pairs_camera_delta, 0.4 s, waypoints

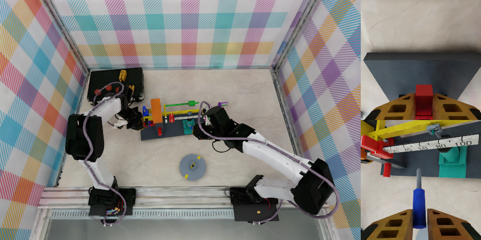R 70 43 890, -53 -2 85, 85 3 53, 12. L -189 24 1033, 38 42 82, -14 -85 50, 13. Camera 960, -1 -50 -87

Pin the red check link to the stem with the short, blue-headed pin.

R: position x=-43 y=+9 z=-42 rotation rx=+1.1 ry=-7.3 rz=+11.9 grip=-12 | L: grip=-13
